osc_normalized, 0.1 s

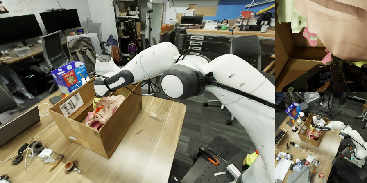R 854 134 187, 39 4 -92, -36 93 -11, 9. Camera 116 389 760, 64 -49 -60, -64 -77 -5

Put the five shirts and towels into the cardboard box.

[0.002, -0.007, -0.011, -0.004, 0.005, -0.004, 0.30]
